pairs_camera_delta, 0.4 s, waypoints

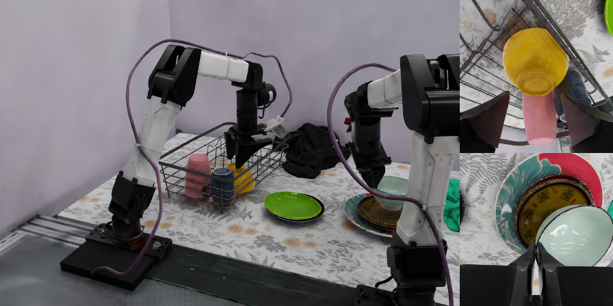R 349 82 1044, 22 71 67, 97 -19 -12, 4. L 18 19 1203, 3 93 36, 32 33 -89, 72. Camera 579, 0 -92 -38

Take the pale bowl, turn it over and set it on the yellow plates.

R: position x=-1 y=+15 z=+6 rotation rx=-0.2 ry=+0.2 rz=-0.4 grip=-4 | L: position x=+1 y=+10 z=+5 rotation rx=+1.7 ry=+0.3 rz=-0.7
